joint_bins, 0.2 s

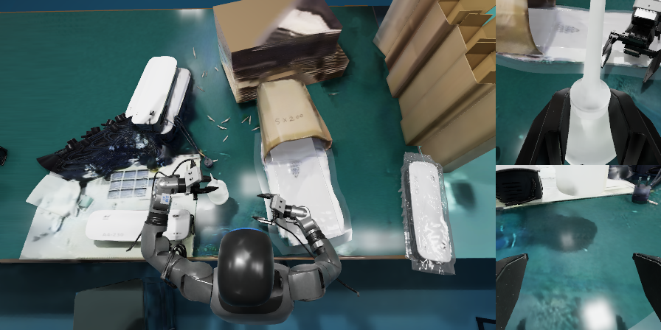R joints -26 -34 29 14 32 -10 53, 265 -28 62, 24 95 -21, 97 -25 -2, 81. L joints -50 65 -16 10 -40 26 -72, 314 121 185, 19 -89 -42, -98 -22 2, 26. Camera 7 -2 1007, 42 1 -91, -1 -100 -1

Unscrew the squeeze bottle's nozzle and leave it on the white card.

127 128 128 128 128 128 128 255 113 108 111 143 141 112 109 0
